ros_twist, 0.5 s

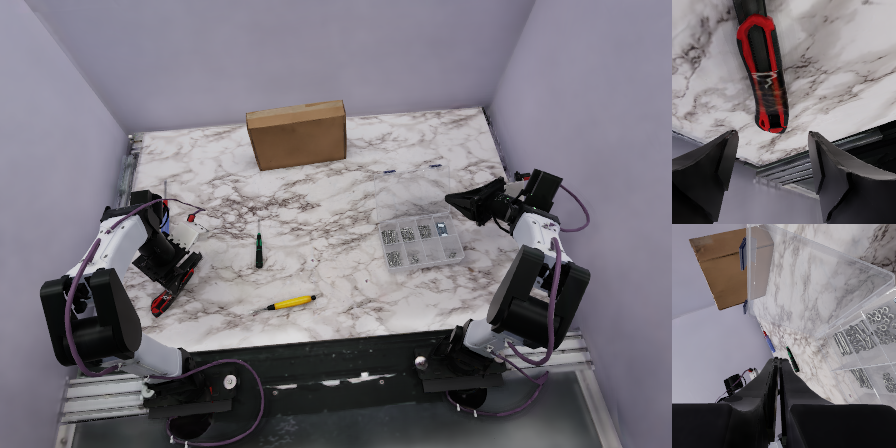R 347 -339 160, 74 48 -47, -41 -23 -88, 0. L 235 366 73, -2 0 -100, -62 -79 1, 59. Camera -129 -25 949, 48 -3 -88, -9 -100 -2

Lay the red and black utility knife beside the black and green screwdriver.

right_twist: {linear: {x: 0.000, y: 0.000, z: 0.000}, angular: {x: 0.00, y: 0.00, z: 0.00}}
right_gripper: {position: 0.000}
left_twist: {linear: {x: 0.000, y: -0.001, z: 0.000}, angular: {x: 0.00, y: 0.00, z: 0.00}}
left_gripper: {position: 0.059}
